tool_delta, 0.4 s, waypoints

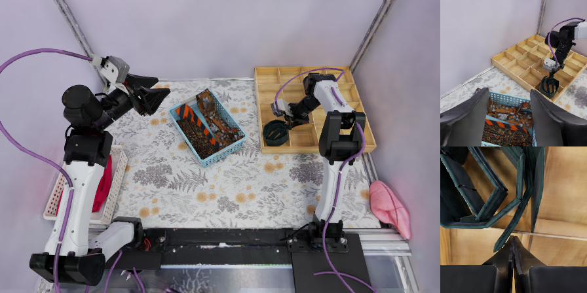R 270 897 610, -47 88 -3, -15 -4 99, 0. L -168 509 477, 71 -8 70, 70 -2 -71, 47. Camera 960, -2 87 50, 100 2 0

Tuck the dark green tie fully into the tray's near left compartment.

R515490494499499499500 L500499500500500500499
